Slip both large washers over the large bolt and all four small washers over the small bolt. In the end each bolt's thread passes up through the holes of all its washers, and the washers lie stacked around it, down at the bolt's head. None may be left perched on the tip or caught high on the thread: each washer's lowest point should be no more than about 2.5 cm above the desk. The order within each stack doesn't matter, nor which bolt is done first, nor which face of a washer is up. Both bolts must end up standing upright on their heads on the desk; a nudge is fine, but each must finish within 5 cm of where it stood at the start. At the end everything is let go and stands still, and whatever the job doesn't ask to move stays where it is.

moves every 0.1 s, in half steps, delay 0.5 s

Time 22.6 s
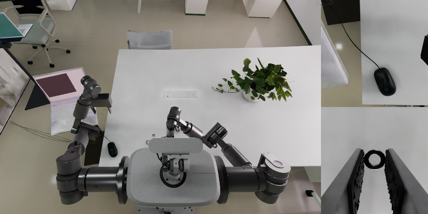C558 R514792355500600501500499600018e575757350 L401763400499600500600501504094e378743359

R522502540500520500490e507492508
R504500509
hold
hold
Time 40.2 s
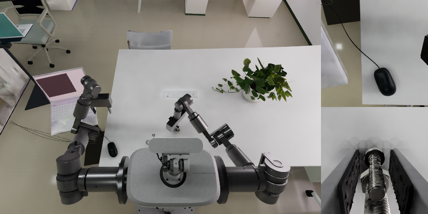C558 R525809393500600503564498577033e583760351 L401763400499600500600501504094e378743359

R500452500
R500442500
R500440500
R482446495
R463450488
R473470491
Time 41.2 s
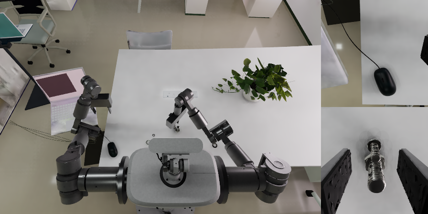C558 R523794393500600503564498577041e579754355 L401763400499600500600501504094e378743359

R476510494499494502500e491500495
R419538479500478504500e466496487
R362566462501460507500e442492477
R340580444503454508500e428490470
R356574443503462508500e435490469
R406550459502476505500e455492477
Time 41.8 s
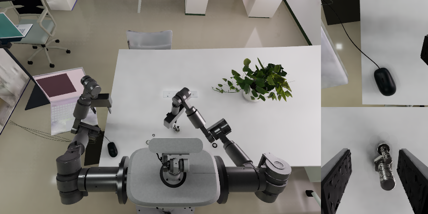C558 R520792392500600503563498578041e575752355 L401763400499600500600501504094e378743359

R463520484501490503500e482496491
R493504496
hold
hold
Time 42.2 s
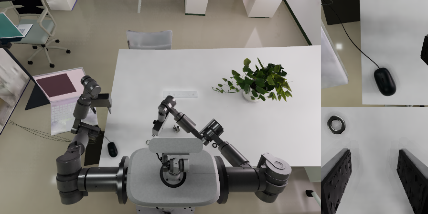C558 R497804385495600503544499590041e566751351 L401763400499600500600501504094e378743359

hold
R502502501
R504502502
R503504499
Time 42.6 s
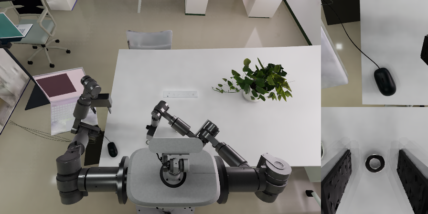C558 R485810380492600503533500594041e560750348 L401763400499600500600501504094e378743359

R503506499
R502504501
R502504501
hold
R503504499
R503504499
hold
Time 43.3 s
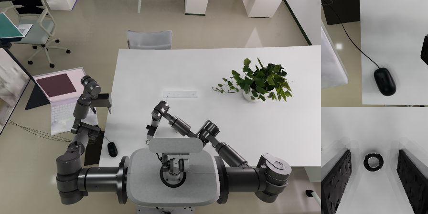C558 R485811380492600503534500594041e561750349 L401763400499600500600501504094e378743359

R500504500
R500504500
hold
R501504498
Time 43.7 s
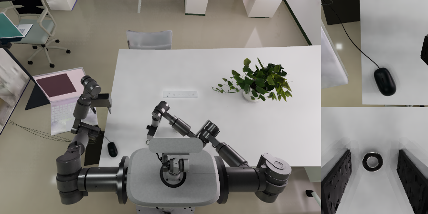C558 R486811380492600503533500594041e561751348 L401763400499600500600501504094e378743359

R503504499
hold
hold
hold
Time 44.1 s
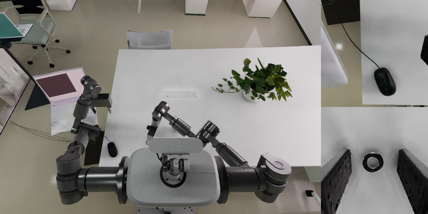C558 R486812380492600503533500594041e561751348 L401763400499600500600501504094e378743359

R500498500
R500496500
hold
R500500500500500500483
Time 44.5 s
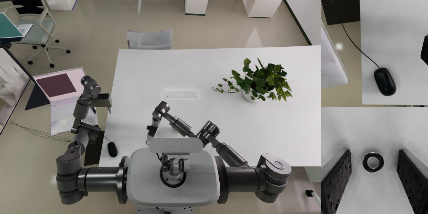C558 R486812380491600503533500594041e562751348 L401763400499600500600501504094e378743359

R500502500500500500483
R500500500500500500469
R500500500500500500474
R500500500500500500482
R500500500500500500483
R500500500500500500483
R504488502
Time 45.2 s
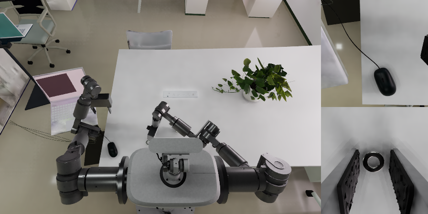C558 R486812380491600503533500594022e562751348 L401763400499600500600501504094e378743359

R505476503
R515466505
R524460510
R531458514
R535458515
R543458517
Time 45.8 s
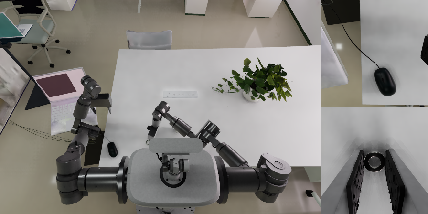C558 R486812380492600503533500594018e562751348 L401763400499600500600501504094e378743359

R546458519
R553458520
R556458522
R533476515e515502505
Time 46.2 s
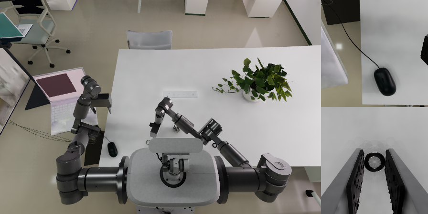C558 R491804382492600503533499594018e565750352 L401763400499600500600501504094e378743359

R509494505e500504496
hold
hold
hold
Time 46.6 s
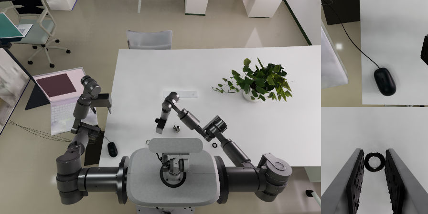C558 R502794386492600503533500594018e571749356 L401763400499600500600501504094e378743359

R537502516500510500490e520514497
R610504544500528500490e559540490
R630508548501534498490e569546488
R573508524501520498490e538524492
